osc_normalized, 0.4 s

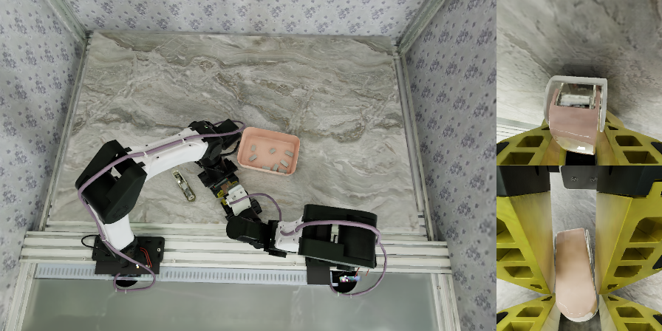R 160 15 14, 72 49 -50, 57 -82 1, 27. L 174 28 32, -39 -28 -88, 60 -80 -2, 25. Camera -31 -37 909, 31 0 -95, 3 -100 0

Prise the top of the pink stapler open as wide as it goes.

[0.001, 0.001, 0.003, 0.000, -0.008, -0.007, 1.00, 0.052, 0.041, 0.092, 0.048, -0.066, -0.010, 0.61]
